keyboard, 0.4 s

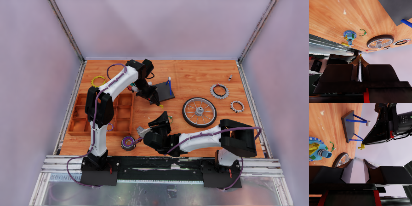R 38 789 393, -13 28 95, -20 -95 25, 36. L 0 788 467, 37 90 -22, 60 -6 80, 4. Camera 936, -2 86 51, 100 2 0

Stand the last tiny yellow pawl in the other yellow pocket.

R> d19 r1 s10 k9 e1 j13 x1 L> d19 f12 s14 i5 e15 j4 x4
